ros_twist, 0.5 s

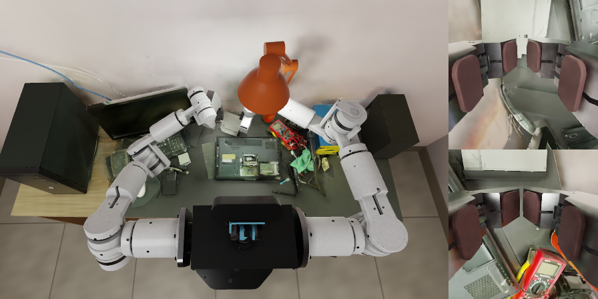R 626 -79 72, 31 -6 -95, 86 -41 30, 15. L 636 78 92, 26 -18 -95, -90 32 -30, 23. Camera -47 45 1338, 38 1 -93, -1 -100 -1

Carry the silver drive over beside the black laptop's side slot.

right_twist: {linear: {x: 0.034, y: -0.007, z: -0.047}, angular: {x: 0.01, y: -0.02, z: 0.00}}
right_gripper: {position: 0.015}
left_twist: {linear: {x: 0.120, y: 0.013, z: -0.064}, angular: {x: 0.04, y: -0.14, z: -0.09}}
left_gripper: {position: 0.016}
